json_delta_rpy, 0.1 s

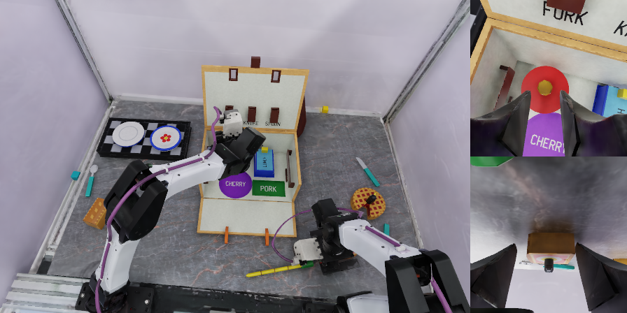R 186 -331 15, 4 -26 -97, 97 25 -3, 74. L 462 43 118, 83 26 -50, 31 -95 1, 35. Camera -83 -12 884, 55 3 -83, 8 -100 2

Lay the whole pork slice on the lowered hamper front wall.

{"right": {"position": {"x": 0.2, "y": 0.1, "z": -0.4}, "grip": 0.86}, "left": {"grip": 0.41}}
